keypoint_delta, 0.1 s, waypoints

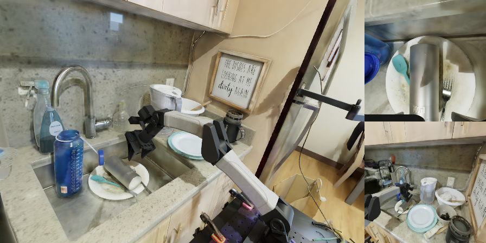R -120 514 694, -53 84 12, 60 27 75, 74. Camera 502, 7 40 91, 98 -17 0

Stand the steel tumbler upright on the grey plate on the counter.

R501507499505504496506504494
